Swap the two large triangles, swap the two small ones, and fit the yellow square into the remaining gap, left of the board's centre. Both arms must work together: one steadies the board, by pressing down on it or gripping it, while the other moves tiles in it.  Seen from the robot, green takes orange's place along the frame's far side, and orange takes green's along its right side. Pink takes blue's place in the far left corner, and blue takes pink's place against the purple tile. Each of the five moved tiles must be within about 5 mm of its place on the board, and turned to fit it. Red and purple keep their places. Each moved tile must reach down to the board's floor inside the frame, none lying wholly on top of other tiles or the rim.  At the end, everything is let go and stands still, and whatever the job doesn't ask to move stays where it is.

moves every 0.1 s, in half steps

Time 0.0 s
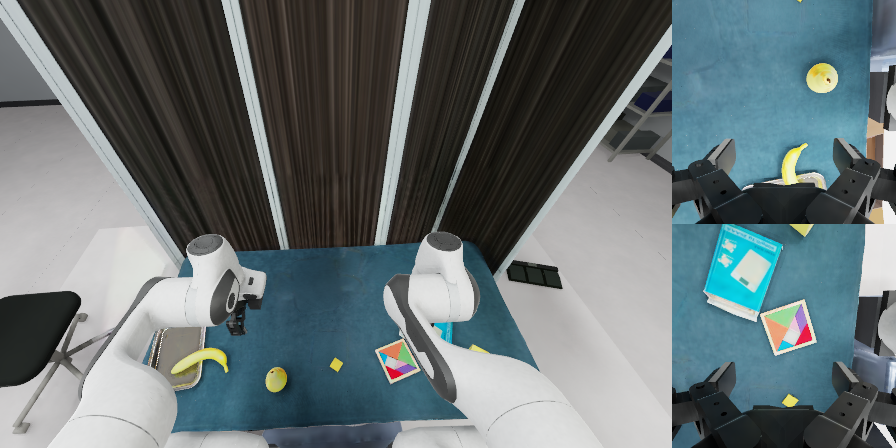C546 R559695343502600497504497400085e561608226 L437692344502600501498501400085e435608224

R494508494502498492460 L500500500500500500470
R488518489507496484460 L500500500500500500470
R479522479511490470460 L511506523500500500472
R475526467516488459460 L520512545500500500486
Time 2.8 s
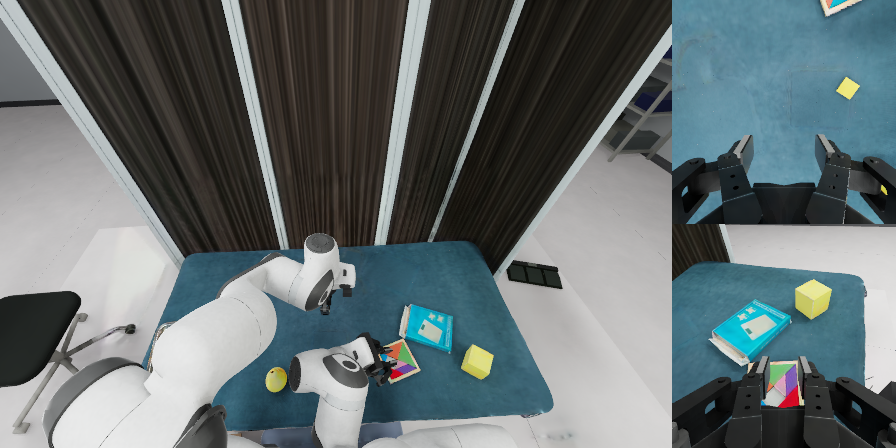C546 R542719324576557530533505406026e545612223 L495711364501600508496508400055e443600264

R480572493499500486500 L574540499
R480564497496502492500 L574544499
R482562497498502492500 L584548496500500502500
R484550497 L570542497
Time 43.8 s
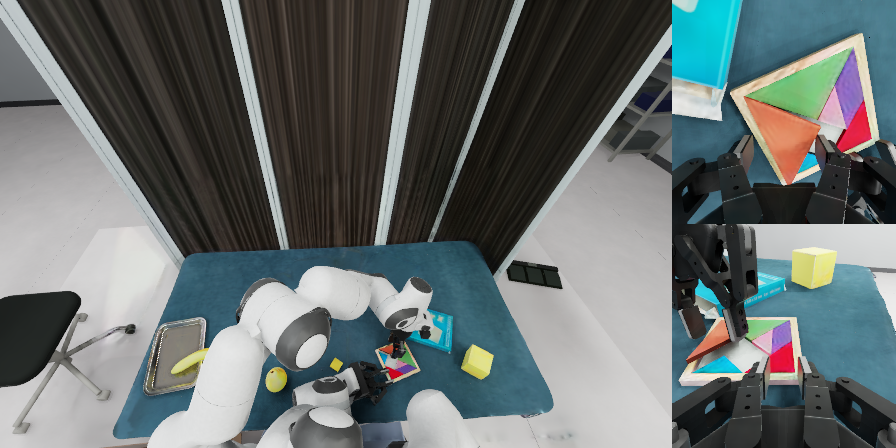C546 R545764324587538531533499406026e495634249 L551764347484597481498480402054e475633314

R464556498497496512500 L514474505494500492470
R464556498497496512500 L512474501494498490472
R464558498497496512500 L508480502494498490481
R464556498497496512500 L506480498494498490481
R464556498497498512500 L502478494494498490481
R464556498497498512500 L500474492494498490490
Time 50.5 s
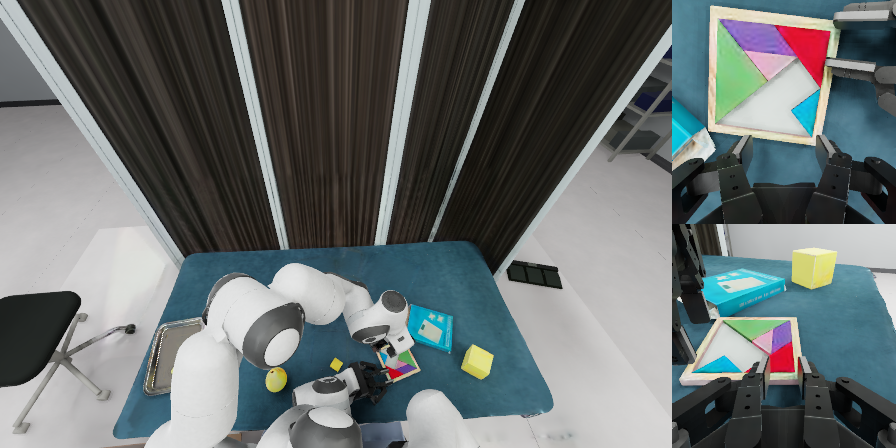C546 R545764324588537531533499406026e495635249 L546761347505600502410506457056e463623311

R464556498497496512500 L550520460504530494500
R464556498497496512500 L537516482502516494500
R464556498497498512500 L528512499500508494500
R464556498497496512500 L526508507500504496500
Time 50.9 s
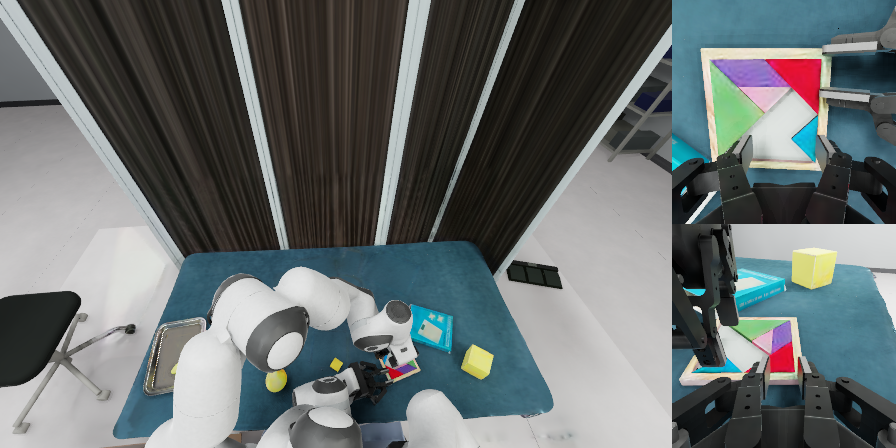C546 R545764324588537531533499406026e495635249 L549763342506600503407507465056e465623311

R464556498497498512500 L524506511
R464556498497498512500 L524506511
R464556498497496512500 L524506511
R464556498497496512500 L524506511
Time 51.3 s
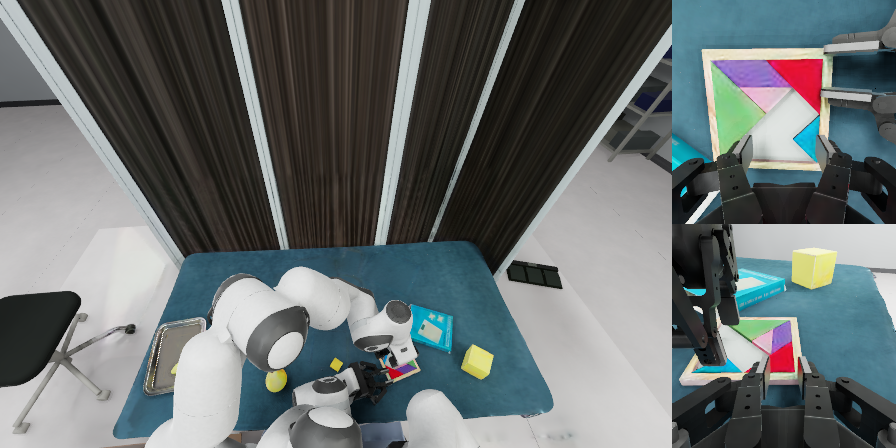C546 R545764324588537531533499406026e495635249 L549763342507600503406507466056e465623311

R464556498497498512500 L522506509
R464556498497496512500 L516504507
R464556498497496512500 L510502502
R464556498497496512500 L504500498
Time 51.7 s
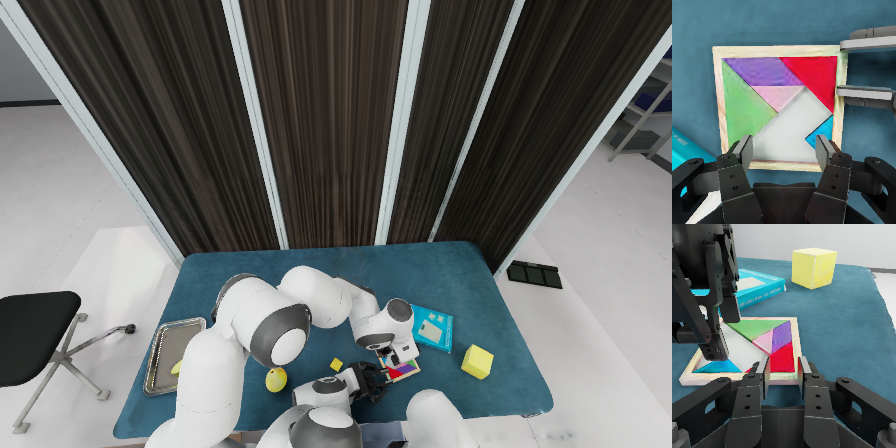C546 R545764324588537531533499406026e495635249 L552764344508600502406508466056e466625313

R464556498497496512500
R464556498497496512500 L498496498
R464556498497496512500 L496496500
R464556498497496512500 L496496502
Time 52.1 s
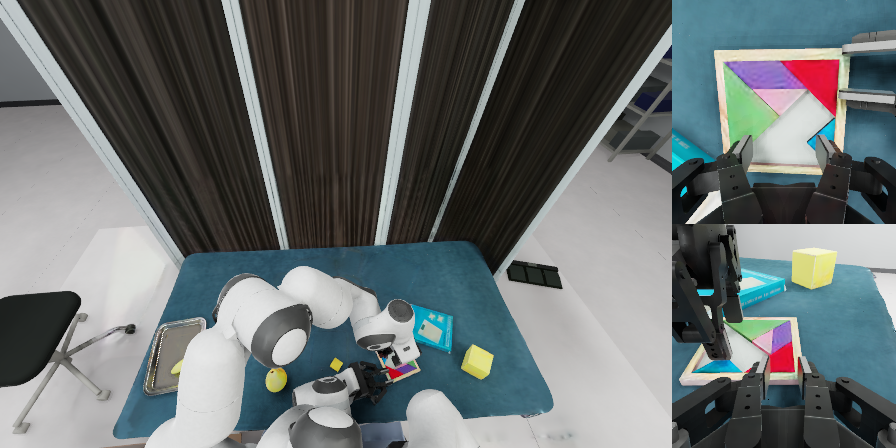C546 R545764324588537531533499406026e495635249 L552764343508600502406508466056e466625313

R464556498497498512500 L494496502
R464556498497496512500 L494496502
R464556498497496512500 L494496502
R464556498497498512500 L496496502
R464556498497496512500 L496496500
R464556498497496512500 L496496500
R464556498497496512500 L496496500
R464556498497496512500 L496496500
R464556498497498512500 L496496500
R464556498497496512500 L496496500
R464556498497498512500 L496496498
R464556498497496512500 L496498498
R464556498497496512500 L496498496
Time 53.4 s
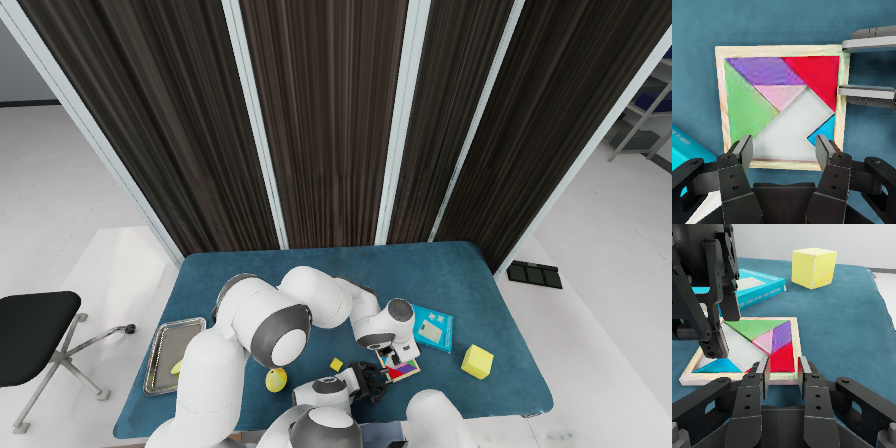C546 R545764324588537531533499406026e495635249 L552763344508600503406508466056e466625312

R464556498497496512500 L496500496
R464556498497496512500 L496500496
R464556498497496512500 L498500496
R464556498497496512500
R464556498497496512500
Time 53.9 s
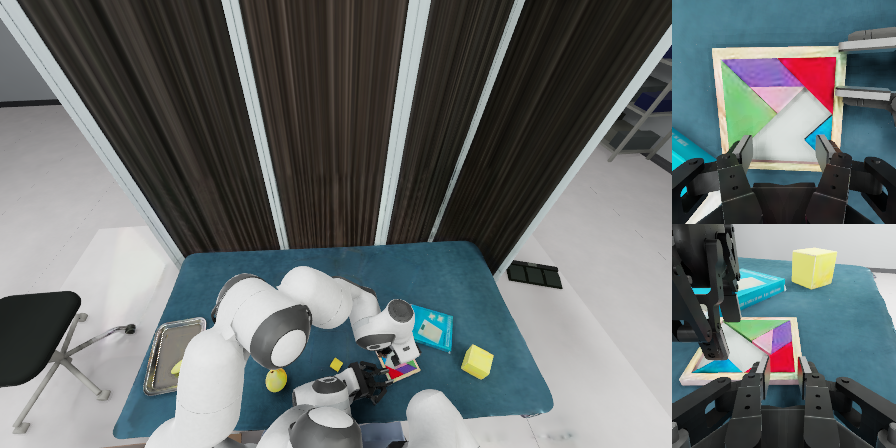C546 R545764324588537531533499406026e495635249 L552763343507600503406508466056e466625312

R464556498497496512500
R464556498497496512500
R464556498497496512500 L500504500
R464556498497498512500 L500506498
R464556498497496512500 L500510498
R464556498497496512500 L500512498
R464556498497498512500 L502512498
R464556498497496512500 L502514498
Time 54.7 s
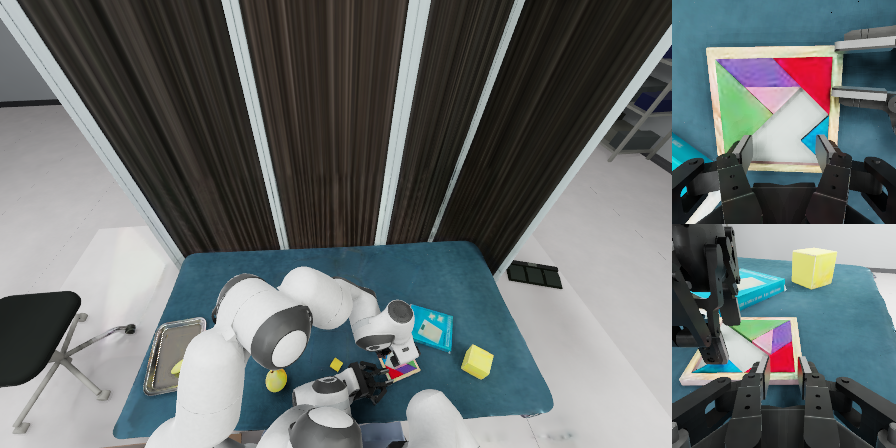C546 R545764324588537531533499406026e495635249 L551764343507600503406507466056e466625312

R464556498497496512500 L504514498
R464556498497496512500 L504516498
R464556498497496512500 L504514498
R464556498497498512500 L506512500
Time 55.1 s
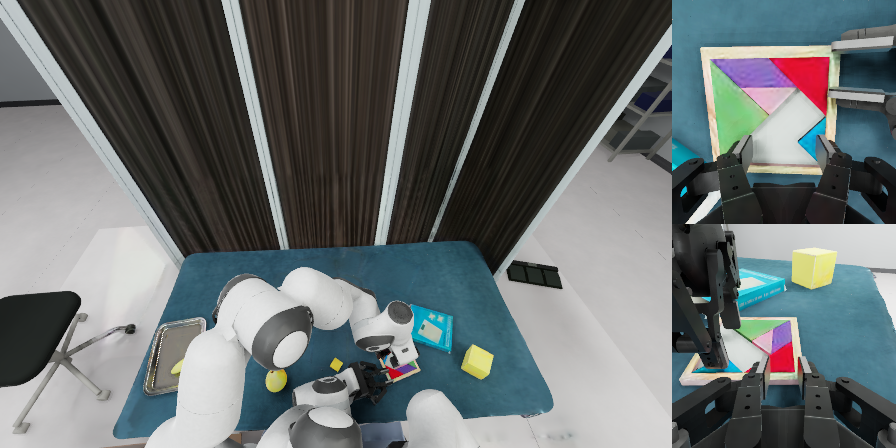C546 R545764324588537531533499406026e495635249 L550765343506600503406507466056e466625312

R464556498497496512500 L508512500
R464556498497496512500 L508510500
R464556498497496512500 L510510500
R464556498497496512500 L510510500
R464556498497496512500 L508510500
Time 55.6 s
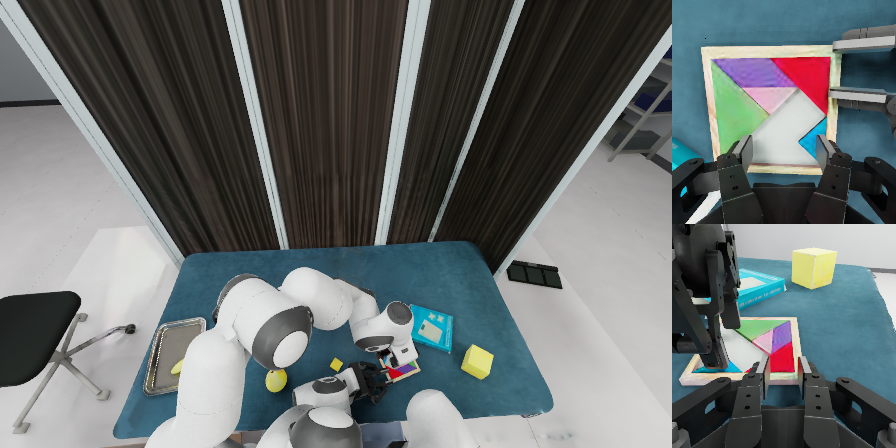C546 R545764324588537531533499406026e495635249 L550765343507600503406507466056e466625312

R464556498497496512500 L506510500
R464556498497496512500 L506510500
R464556498497496512500 L506510500
R464556498497498512500 L506508500
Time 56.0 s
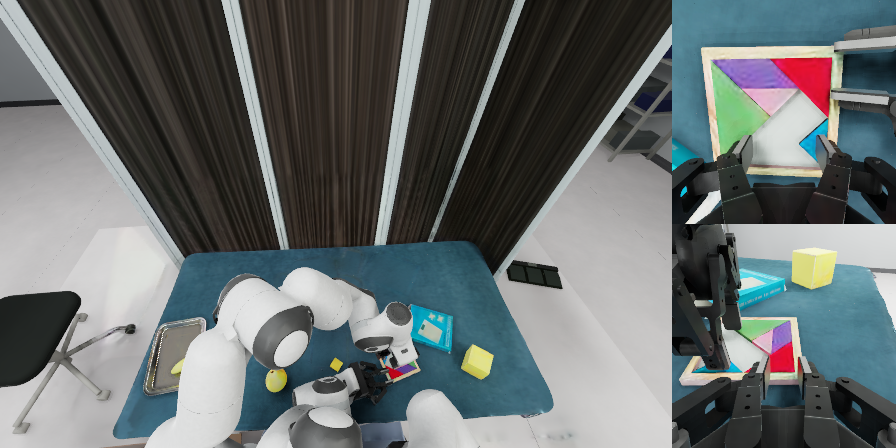C546 R545764324588537531533499406026e495635249 L551765343507600503406508466056e467625312

R464556498497496512500 L506506500
R464556498497496512500 L506506500
R464556498497496512500 L508504500
R464556498497496512500 L512502503
R464556498497496512500 L520502503
R464556498497496512500 L526502503
R464556498497496512500 L528502503
R464556498497496512500 L528502503
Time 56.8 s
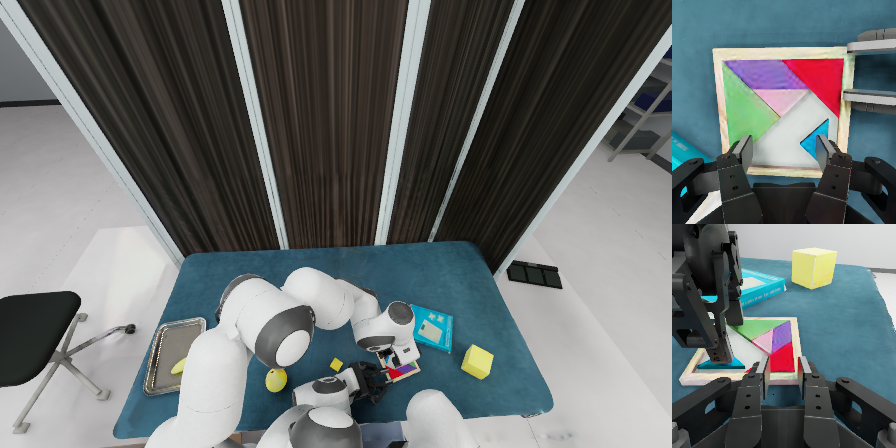C546 R545764324588537531533499406026e495635249 L553765344509600503406509466056e467626313

R464556498497498512500 L526502503
R464556498497496512500 L524502503
R464556498497496512500 L520502501
R464556498497496512500 L514502501
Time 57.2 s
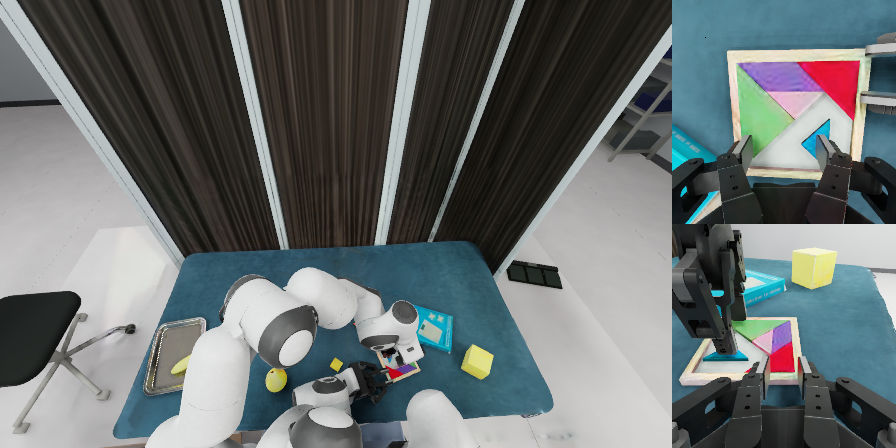C546 R545764324588537531533499406026e495635249 L556765344509600504406510466056e469627313

R464556498497496512500 L508502498
R464556498497498512500 L504502498
R464556498497496512500
R464556498497496512500
R464556498497496512500
R464556498497496512500
R464556498497496512500
R464556498497496512500 L500502498
R464556498497496512500 L498502498
R464556498497496512500 L498498498
R464556498497496512500 L498494498
R464556498497496512500 L498492498
R464556498497496512500 L498488498
R464556498497496512500 L498482498
R464556498497498512500 L498474498
R464556498497496512500 L498468498
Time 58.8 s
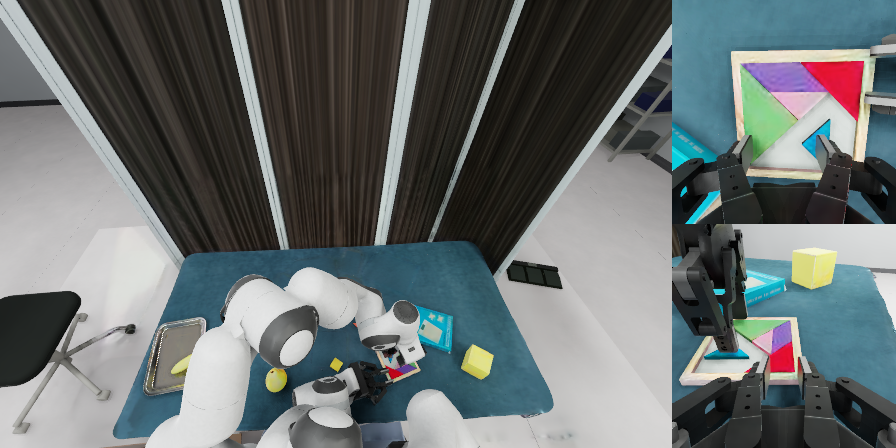C546 R545764324588537531533499406026e495635249 L557765344509600504406510466056e469628313

R464556498497496512500 L496462496
R464556498497496512500 L484464495496500506500
R464556498497498512500 L472468495496500510500
R464556498497496512500 L464470494495500512500
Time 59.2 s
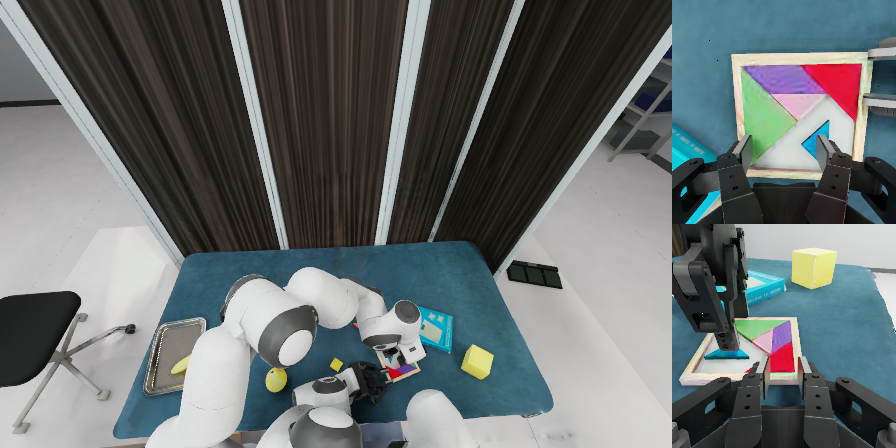C546 R545764324588537531533499406026e495635249 L556765344507600503406508466056e469628313

R464556498497496512500 L462470494495500512500
R464556498497498512500 L468468495496500510500
R464556498497498512500 L468466493496500508500
R464556498497496512500 L466464493494500510500
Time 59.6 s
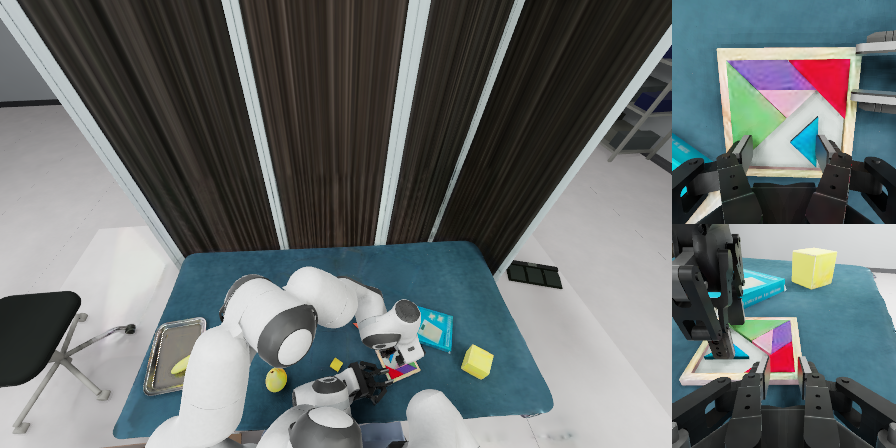C546 R545764324588537531533499406026e495635249 L554766344504600502406504465056e468628314

R464556498497496512500 L464464492494502510500
R464556498497496512500 L466464493496502508500
R464556498497496512500 L474464493496502506500
R464556498497496512500 L478464491496502504500
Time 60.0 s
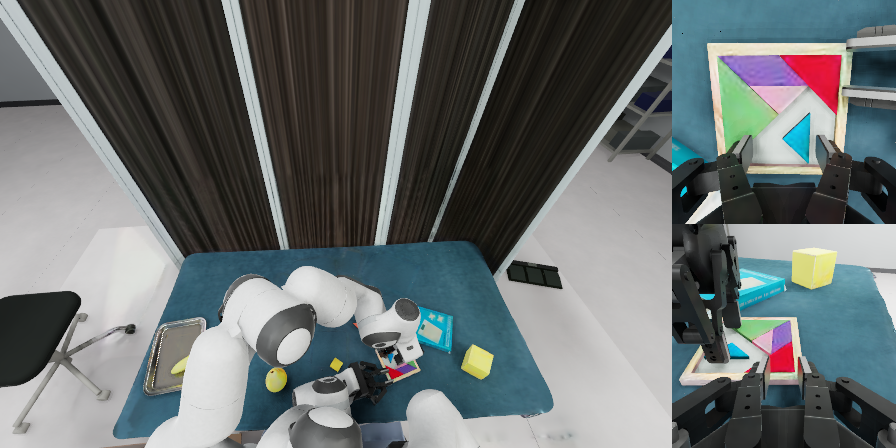C546 R545764324588537531533499406026e495635249 L552766344502600501406502465056e468627314

R464556498497496512500 L478464489496502504500
R464556498497496512500 L480464491
R464556498497496512500 L478464491
R464556498497498512500 L480466493
R464556498497496512500 L484472495
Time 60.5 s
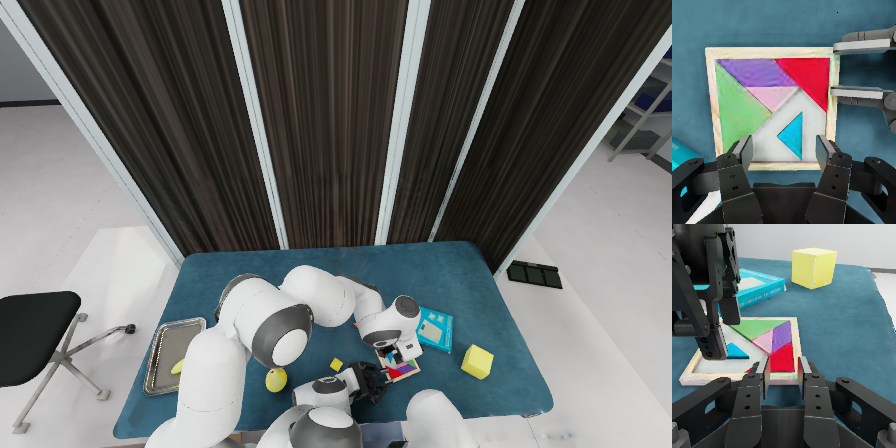C546 R545764324588537531533499406026e495635249 L551763343500600499406500466056e466625312

R464556498497496512500 L488482495
R464556498497496512500 L494494498
R464556498497496512500
R464556498497498512500 L504508500
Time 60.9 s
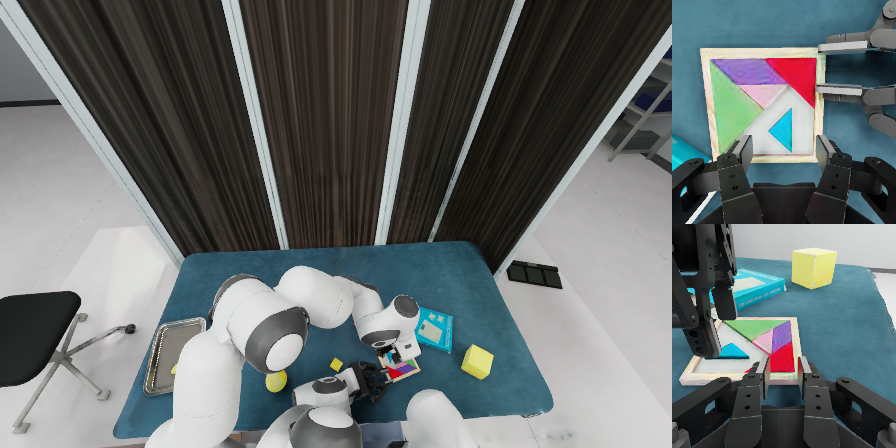C546 R545764324588537531533499406026e495635249 L549760343500600500406500466056e465623310

R464556498497496512500 L508508500
R464556498497496512500 L508508502
R464556498497496512500 L508508502
R464556498497496512500 L508508502
R464556498497496512500 L508508502
R464556498497496512500 L508508502
R464556498497496512500 L508506502
R464556498497496512500 L508506504
R464556498497496512500 L508504504
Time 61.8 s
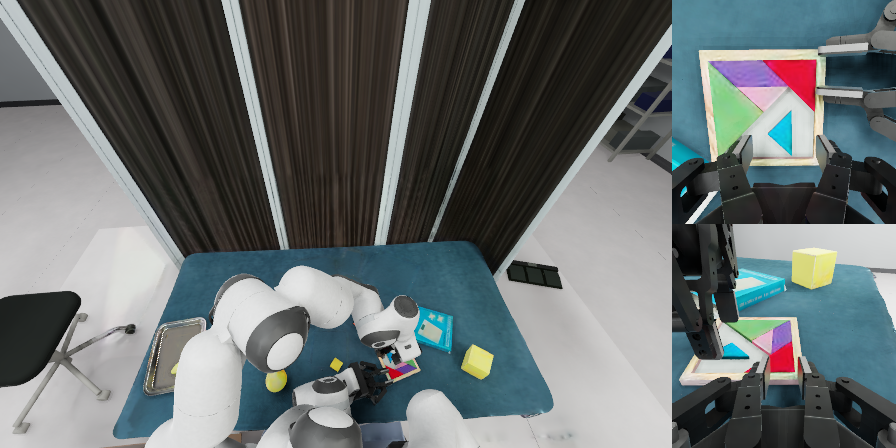C546 R545764324588537531533499406026e495635249 L549761342500600499406500466056e465623311

R464556498497496512500 L506502504
R464556498497496512500 L504502504
R464556498497496512500
R464556498497498512500
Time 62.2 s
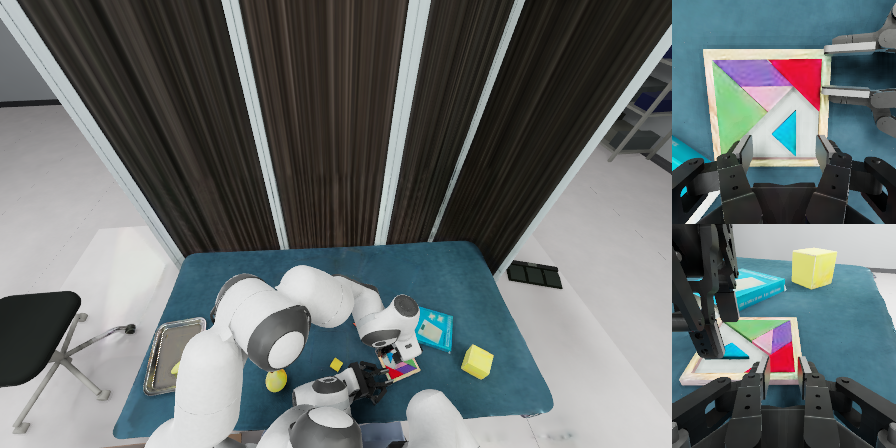C546 R545764324588537531533499406026e495635249 L550761343500600499406500466056e465624311

R464556498497496512500
R464556498497496512500
R464556498497496512500
R464556498497496512500 L498506502502500502482
R464556498497498512500 L498512502502500502482
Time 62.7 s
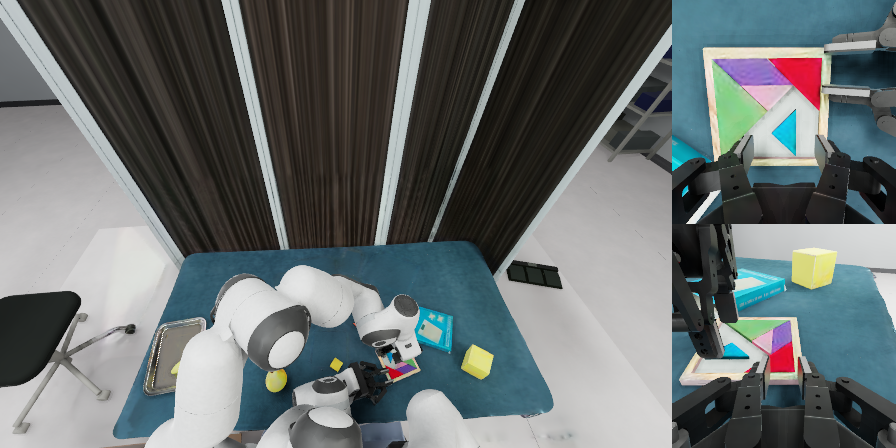C546 R545764324588537531533499406026e495635249 L549761343500600499406500466047e466624311

R464556498497496512500 L498514502502500502483
R464556498497496512500 L500512502
R464556498497496512500 L502508500
R464556498497496512500 L504510502
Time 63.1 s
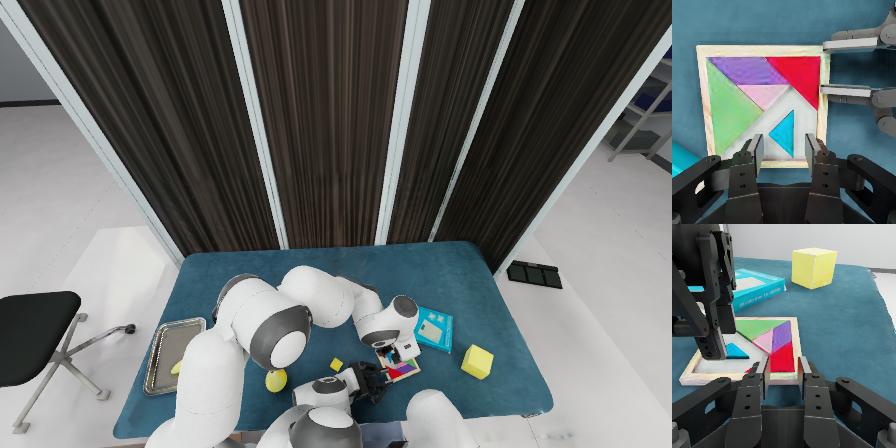C546 R545764324588537531533499406026e495635249 L549763343500600499406499465037e466625312

R464556498497496512500 L504514502
R464556498497496512500 L504514502
R464556498497496512500 L502514502
R464556498497496512500 L502512502
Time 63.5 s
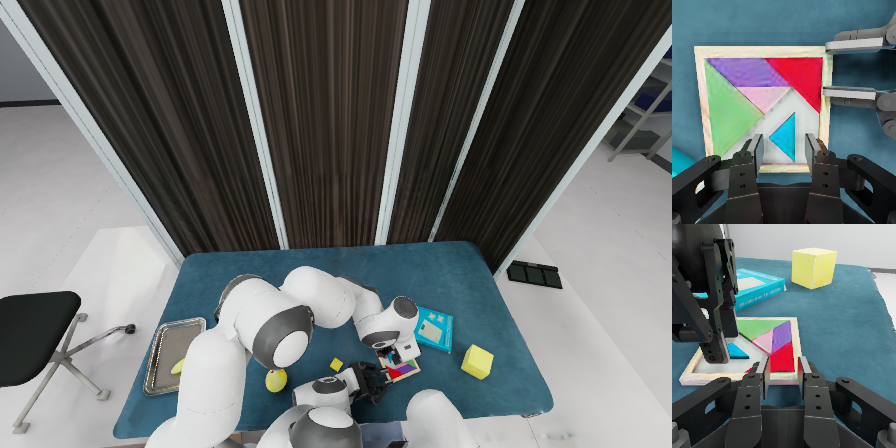C546 R545764324588537531533499406026e495635249 L549764343500600498406499465037e467626312

R464556498497496512500 L502510504
R464556498497496512500 L502510504
R464556498497496512500 L502506504
R464556498497496512500 L502504504
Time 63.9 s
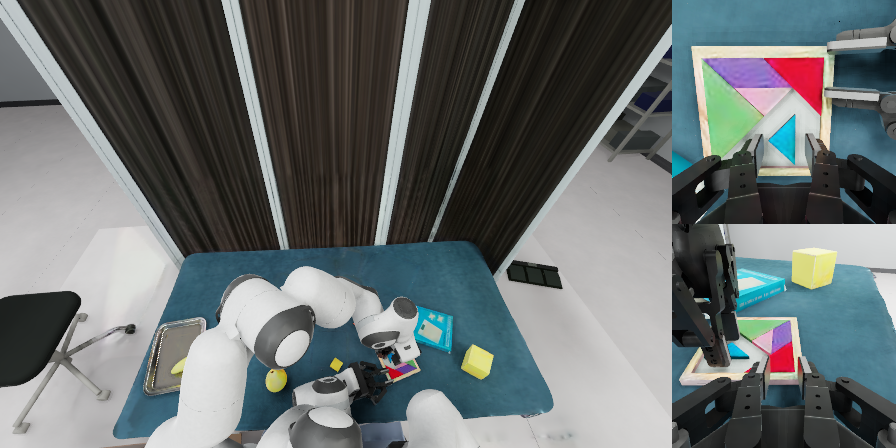C546 R545764324588537531533499406026e495635249 L549765343500600498406499465037e467626313

R464556498497496512500 L500504504
R464556498497496512500 L500502506
R464556498497496512500 L500502506
R464556498497496512500 L502502504
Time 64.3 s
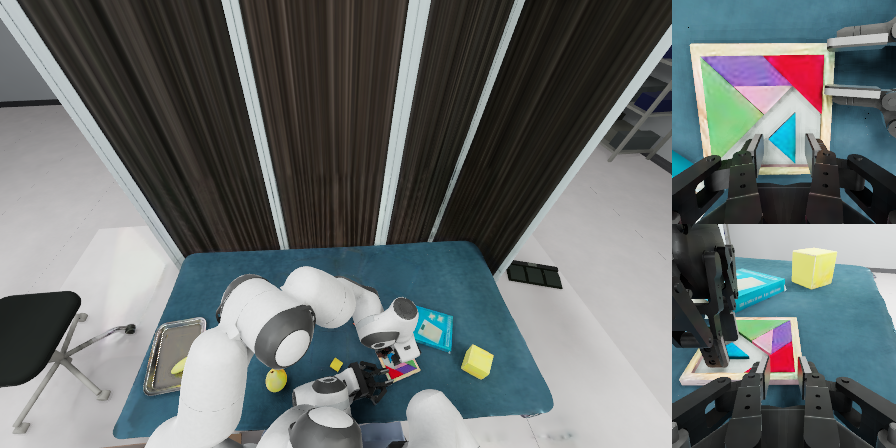C546 R545764324588537531533499406026e495635249 L549766343500600499406499466037e467626313

R464556498497496512500
R464556498497496512500
R464556498497498512500
R464556498497496512500
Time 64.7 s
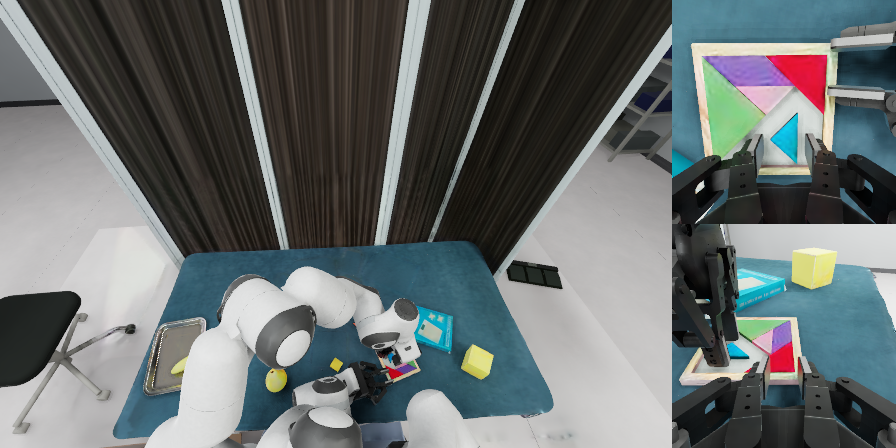C546 R545764324588537531533499406026e495635249 L550766343499600500406499466037e468627313

R464556498497496512500
R464556498497496512500
R464556498497496512500
R464556498497496512500
R464556498497496512500 L498500500500500500470
R464556498497496512500 L500500500500500500470
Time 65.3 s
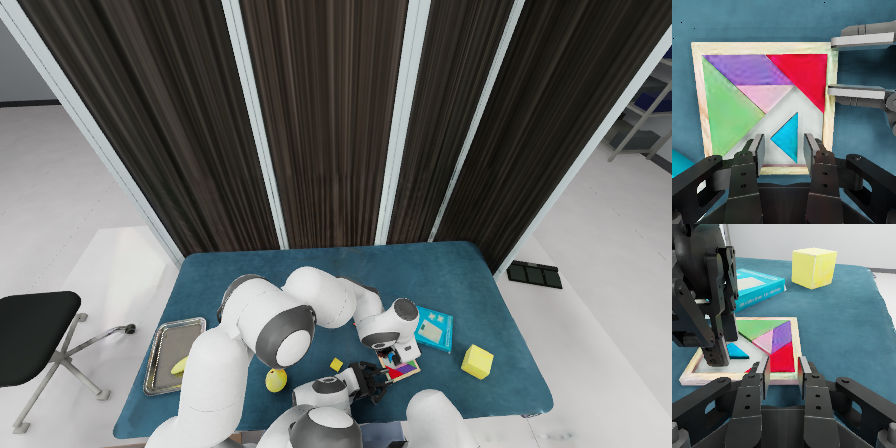C546 R545764324588537531533499406026e495635249 L549766343499600500406499466029e468627313

R464556498497496512500 L500500500500500500472
R464556498497496512500 L498500498500500500485
R464556498497496512500 L498500498500500500485
R464556498497496512500 L498500498500500500485
R464556498497496512500 L498484498
R464556498497496512500 L498468498
R464556498497496512500 L498460498
R464556498497496512500 L498454498
